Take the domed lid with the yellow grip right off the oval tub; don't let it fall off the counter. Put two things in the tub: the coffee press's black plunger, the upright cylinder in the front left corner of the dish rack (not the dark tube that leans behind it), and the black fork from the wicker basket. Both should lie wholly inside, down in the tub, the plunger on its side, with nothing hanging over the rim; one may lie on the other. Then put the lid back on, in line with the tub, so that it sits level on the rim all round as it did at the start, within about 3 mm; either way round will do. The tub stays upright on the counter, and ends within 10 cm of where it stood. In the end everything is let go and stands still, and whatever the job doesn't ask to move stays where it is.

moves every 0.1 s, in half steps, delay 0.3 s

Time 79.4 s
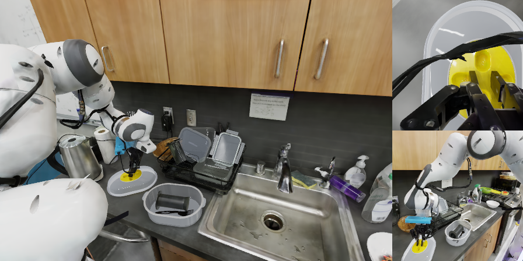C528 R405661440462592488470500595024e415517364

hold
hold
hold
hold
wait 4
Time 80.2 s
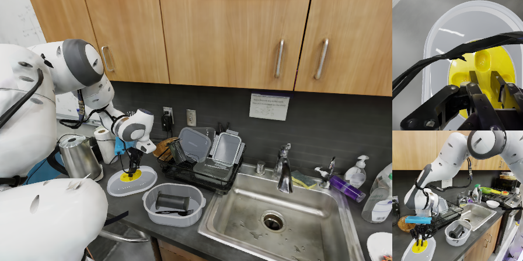C528 R405661440463592488470500595024e415517364

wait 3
R502466501
R502428501
R503394499
R502366494
R520376471494508504490
R540396450490512505490
R549424440488514504490
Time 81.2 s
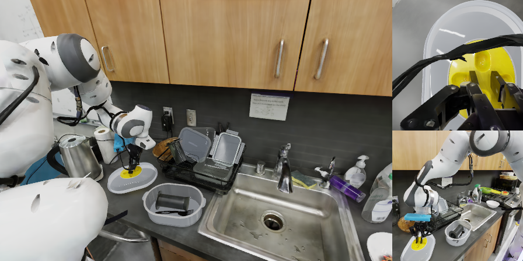C528 R405655441465593490469498595024e414513361

R558452431489516503490
R563468430489516503490
R572476429489518503490
R583476433491520503490
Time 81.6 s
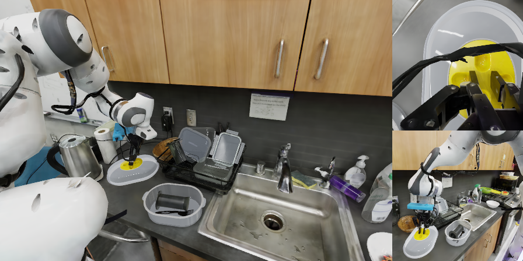C528 R411641438464593491474499597024e417504354

R588474436491522501490
R589472441493522502490
R586472442493522502490
R586472444494522500490
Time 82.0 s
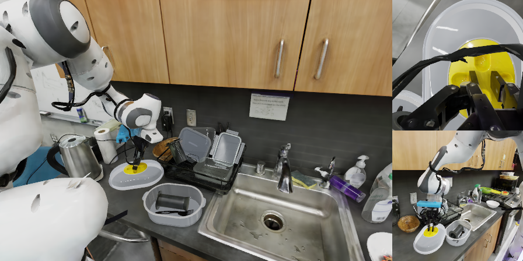C528 R420640427462592489482504598024e420499349

R579474444493520502490
R574474442493520502490
R572474441493520502490
R572474441493520502490
